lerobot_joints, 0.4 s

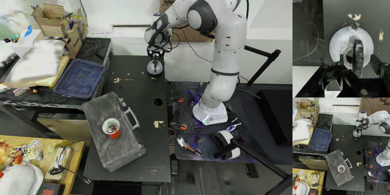R joints -25 17 -28 -129 14 143 25, 320 -427 138, 0 3 -100, 100 1 0, 55. Camera 369 496 950, 2 -56 -83, -100 -3 0
{"j1.pos": -25.3, "j2.pos": 16.6, "j3.pos": -28.0, "j4.pos": -129.2, "j5.pos": 14.3, "j6.pos": 142.9, "j7.pos": 24.6, "grip.pos": 62}

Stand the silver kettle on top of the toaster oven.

{"j1.pos": -25.5, "j2.pos": 18.6, "j3.pos": -27.6, "j4.pos": -128.6, "j5.pos": 14.6, "j6.pos": 145.3, "j7.pos": 23.7, "grip.pos": 62}
